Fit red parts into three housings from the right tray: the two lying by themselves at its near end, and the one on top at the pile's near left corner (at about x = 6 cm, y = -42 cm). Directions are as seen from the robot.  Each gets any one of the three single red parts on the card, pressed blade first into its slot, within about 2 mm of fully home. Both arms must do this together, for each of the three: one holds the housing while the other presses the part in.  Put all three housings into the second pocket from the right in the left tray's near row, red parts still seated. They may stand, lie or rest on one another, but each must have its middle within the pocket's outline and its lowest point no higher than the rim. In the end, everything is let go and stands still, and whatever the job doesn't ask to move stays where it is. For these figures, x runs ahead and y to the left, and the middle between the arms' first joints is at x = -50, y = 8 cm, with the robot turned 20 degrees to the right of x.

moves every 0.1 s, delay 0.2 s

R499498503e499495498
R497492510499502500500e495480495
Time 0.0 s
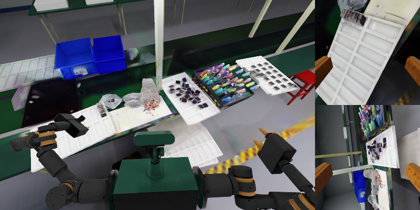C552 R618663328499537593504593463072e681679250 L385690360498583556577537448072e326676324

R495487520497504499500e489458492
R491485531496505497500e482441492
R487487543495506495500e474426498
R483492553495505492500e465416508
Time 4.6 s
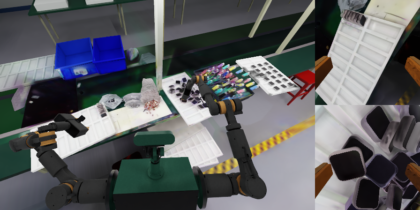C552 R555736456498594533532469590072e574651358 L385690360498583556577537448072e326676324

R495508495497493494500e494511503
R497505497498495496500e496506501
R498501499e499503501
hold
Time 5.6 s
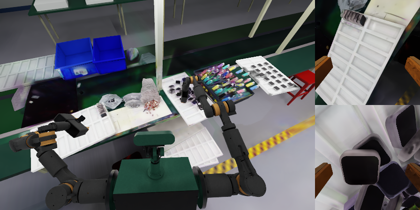C552 R553741453506596527514472595072e570658360 L385690360498583556577536448072e327676325

L543511527489492492500e529492528
L555518535487488491500e540491534
L566526539486485492500e551492538
L572535542486482494500e561493539
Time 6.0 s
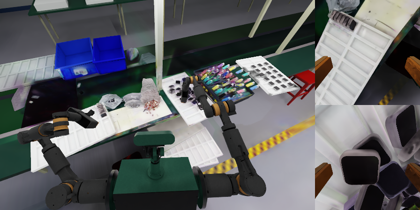C552 R553741453506596527514472595072e570658360 L400693370502589545586521453072e336673334

L575545544487478497500e569496536
L577556545491475499500e578499532
L574562542496475502500e582504525
L568564539500475504500e585508517
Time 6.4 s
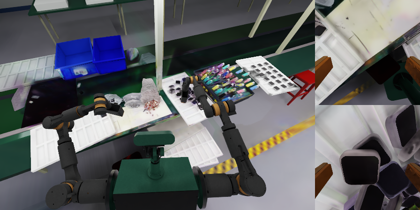C552 R553741453506596527514472595072e570658360 L430710390500596528598505481072e362671350

L564563537505476505500e586511509
L557555533510479505500e582513501
L551546530514482503500e575514494
L545535527516486502500e566514489
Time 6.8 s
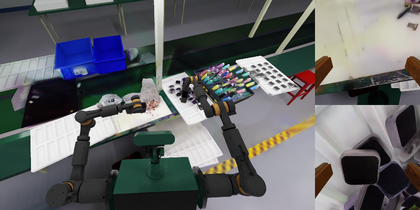C552 R553741453506596527514472595072e570658360 L458736410486595529598509520072e397674358

L539524520515490502500e558513486
L533514517513492500500e546511485
L526507511511495499500e533509487
L516503504506498500500e518505493
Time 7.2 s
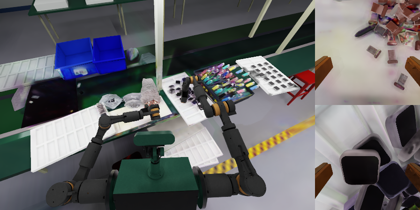C552 R553741453506596527514472595072e570658360 L476749422476586546591504541072e423679355

L506502501e507502497
hold
hold
hold
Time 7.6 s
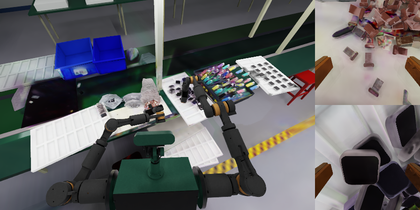C552 R553741453506596527514472595072e570658360 L481750424474582552590500544072e432682352

hold
R501502498500500500486 L500503500500500500460
R501504497499500499486 L500505501500500500460
R501504496499500499493 L500506501500500500460
R501503497 L500505500500500500472
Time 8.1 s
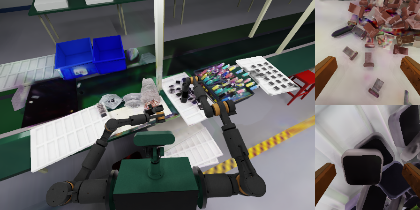C552 R553742453506596526514473595060e570657360 L481751425474582552590500544051e432682352

R501502497 L500504500500500500483
R500502498499500499500 L500503501500500500494
R500502500 L500503500
R500502501 L500503500
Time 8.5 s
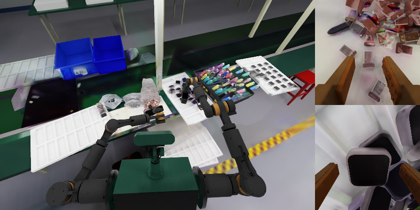C552 R553743451507596525513474596059e570657360 L481753425474582551590500544025e432683352

R500503500 L500502500
R500503501 L500502500
R500503501 L500502500
R501502501 L500502499
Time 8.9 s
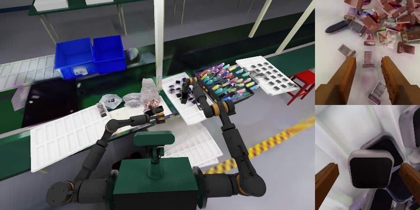C552 R553745451507597525513474596059e569658360 L481754425474582551590501544024e432684352

R500502500 L500502500
R500502500
R500502501 L500502500
R500503501 L500502500
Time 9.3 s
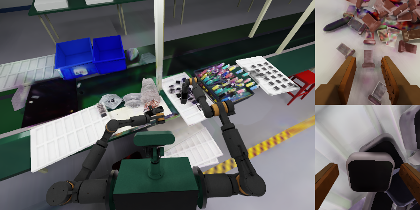C552 R553745452507597525513474596059e569659361 L481755425474582551590500544024e432684352

R500503501 L500502499
R500502501 L500502500
R501502500 L500502500
R501502500 L500502500
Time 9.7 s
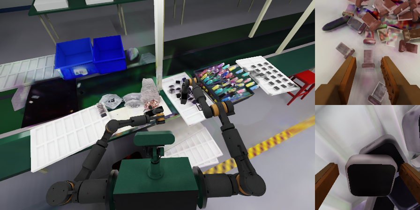C552 R553746452507597525513474596059e569660361 L481755425474582552590500544024e432684352

hold
hold
hold
hold
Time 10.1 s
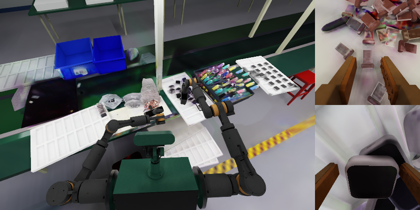C552 R553747452507597525513474596059e570660361 L481755425474581552590501544023e433685352

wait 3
R501500501
R502500501
R503500501499500501500
R502500501
hold
hold
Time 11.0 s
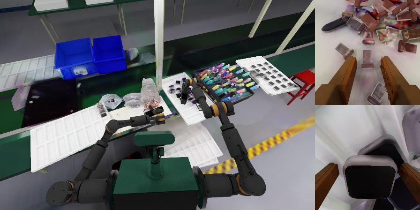C552 R553747452507597525513475596059e570661361 L481755425474581552590501544023e433685352

hold
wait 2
R500500501500500500477 L500501499500500500477
R500499500500500500477 L500501499500500500477
R500499500500500500486 L500501500500500500486
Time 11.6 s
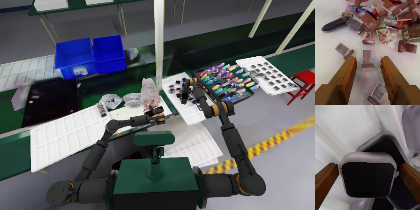C552 R554747453507597525513475596055e570661362 L481755425474581552590500544019e433685352

R500500500500500500490 L500501500500500500489
R500496500500500500490 L500496500500500500489
R500492500500500500490 L500492500500500500489
R500491500 L499489499500502501490
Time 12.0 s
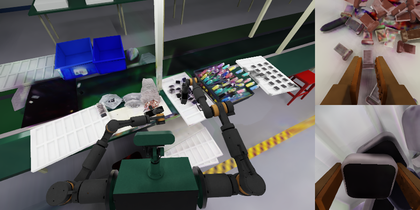C552 R554747452506597524513475596047e570661362 L482755425474581552590500544012e432684352

R500490500 L499489498500505502490
R500490501 L498489497501510504490
R500490501 L498489496501515506490
R499490498501507502490 L498489495501516507490
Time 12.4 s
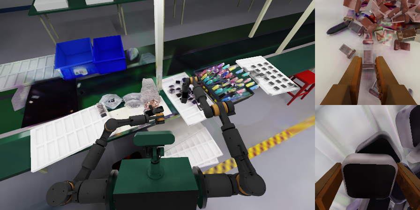C552 R553744452507597524513475596047e571660361 L481752424476581553592502538012e430681353

R497490495502514504490 L497488495502515507490
R496490494501516504490 L497488495502515507490
R497490495501516504490 L496488496501515507490
R496490495502515504490 L497488495501515507490
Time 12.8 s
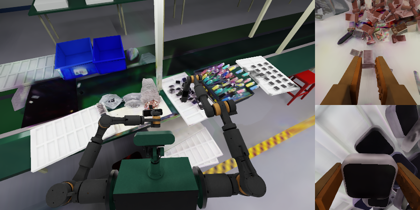C552 R554739451506597524531475592047e570656360 L480747421481577561598514513012e422675355

R496489494501516504490 L497488495501516507490
R497491494501516503490 L497489495501516507490
R497490495501516503490 L497488495501515506490
R496490494501515504490 L497489495501515506490
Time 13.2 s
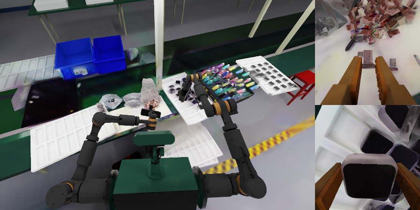C552 R552735449506597524552476582047e569652357 L479743419487575565597524492012e416670356

R496490494502515504490 L497488495502515507490
R496490494501516504490 L497488495502515507490
R496490495501516504490 L497489495501515507490
R497490495502516504490 L496489495501515507490
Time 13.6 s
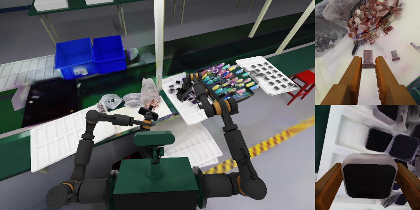C552 R550730446506597524574479564047e567647354 L479737416496573568587536467012e408664356

R497489495502515504490 L497488495501516507490
R497490494501515504490 L497488495501515507490
R496490494501516504490 L497488495501515506490
R496490494501516504490 L497489495501515506490
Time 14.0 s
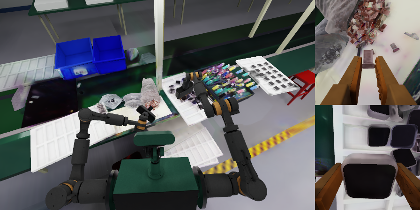C552 R549727444506597525587483547047e565644352 L478733414503573569574544450012e401660355

R496490495501515504490 L497489495502515507490
R497491495502516503490 L497489495502515507490
R497491495502516503490 L497488495501515507490
R496490494501515504490 L497488495501515507490
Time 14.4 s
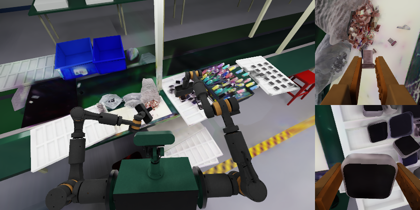C552 R548722441506597524597488523047e563641349 L477729411512573568555552434012e394656354

R496490494501516504490 L497488495501515506490
R498494497501509502490 L498493498501508503490
L499498500
hold
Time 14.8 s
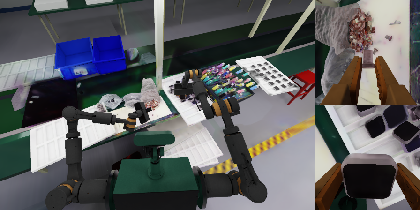C552 R546719439507597525600493500047e561639347 L476725409520574565534557425012e388653352

hold
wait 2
R494502500500501503490e500500500
R478506499501503509490e499497498
R458510496502507516490e496494494
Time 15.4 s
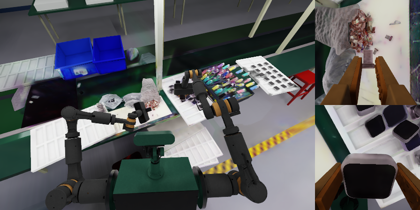C552 R545719439505597524600495499047e561638346 L476724409520573565533557425012e387652352

R442511492502512523490e494491491
R433509490502517527490e493489489
R430508485499521529490e493489488
R434506481497524529490e492489487
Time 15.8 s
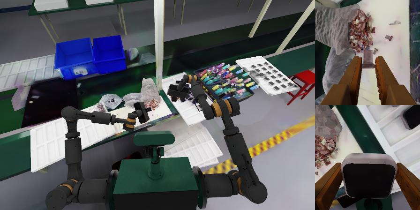C552 R526722437482594528596522485047e560636344 L476724409520573565533557425012e387652352

R441505478495526528490e492488486
R454507476492527524490e493490487
R466509476491525519490e494491489
R477511477491522514490e495492490
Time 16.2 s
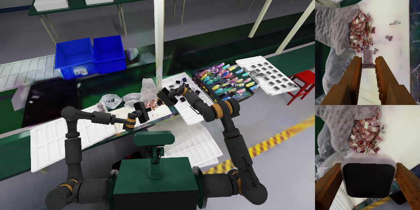C552 R499725428456583535566556450047e557631338 L476724409520573565533557425012e387652352

R487509481493517510490e497494492
R493506487496509505490e498496495
R498503494498503501490e499499498
hold
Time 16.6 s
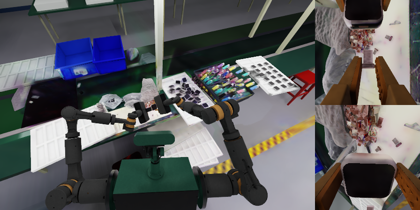C552 R491728419451578540535559427047e555628334 L476724409520573565533557425012e387652352

hold
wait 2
L504501504e503501501
L513503510499502500490e510504503
L515503510e510505503
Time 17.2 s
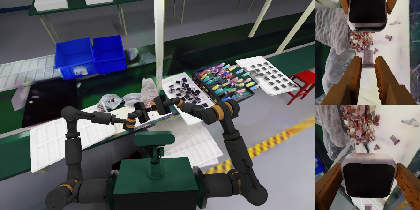C552 R490729419452578540534558426047e555628334 L476724409520573565533557425012e388653352

L507502504e505503502
L502501500
hold
hold
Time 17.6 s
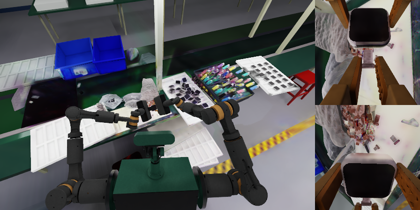C552 R490729419452578540534558426047e555628334 L480725412521574564532557424012e391654353

hold
L501501500
L501502500
L502502500
L502501501
L502501501
L502501501
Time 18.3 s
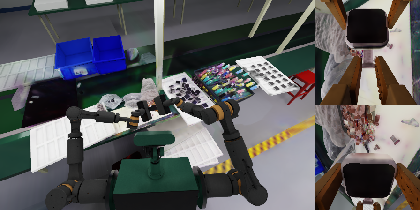C552 R490729419452578540534558426047e555628334 L481725412521574564532557424012e392654353

L502500501
L502500501
hold
hold
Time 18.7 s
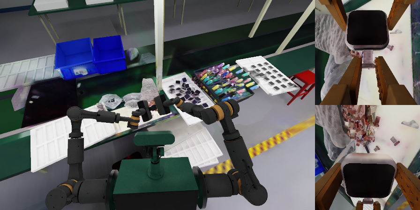C552 R491729419452578540534559426047e555628334 L482726412521574564532557424012e392654353

hold
hold
L500500501
L500500502
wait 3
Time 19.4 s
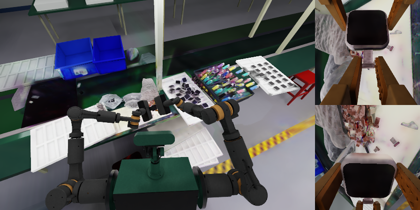C552 R491729419452578540534559426047e555628334 L482726413521574564532557424012e393655353

hold
L500500501
L500500502
L500501502
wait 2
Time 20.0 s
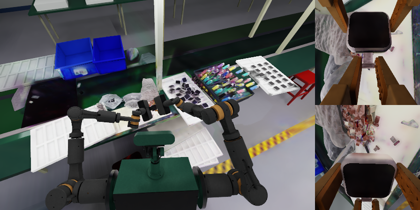C552 R491729419452578540534559426047e555628334 L482726413521574564532557424012e393655353

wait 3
L501500501
L502500501
L502501501
L503501501
L503501500
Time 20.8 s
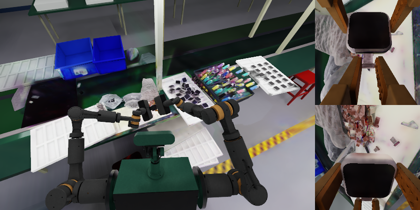C552 R491729419452578540534559426047e555628334 L483726414521574564532557424012e393655353

L502500501
L501500501
hold
hold
